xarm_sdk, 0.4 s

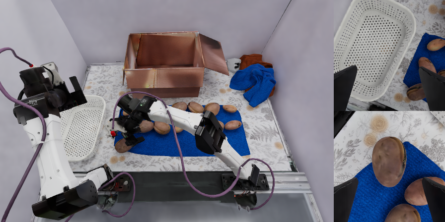R 185 226 102, -37 59 -71, 78 62 10, 92. L 249 410 304, 68 29 -68, 39 -92 0, 92. Camera -126 23 852, 51 2 -86, 0 -100 -2
right.set_servo_cartesian([184.9, 226.4, 101.7, 171.6, -43.8, 134.2])
right.set_gripper_position(846)
left.set_servo_cartesian([249.1, 410.3, 303.7, 180.0, -47.4, 23.0])
left.set_gripper_position(850)

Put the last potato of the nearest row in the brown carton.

right.set_servo_cartesian([174.4, 245.9, 39.3, 172.8, -43.1, 133.3])
right.set_gripper_position(850)
left.set_servo_cartesian([249.1, 410.3, 303.8, 179.9, -47.5, 23.0])
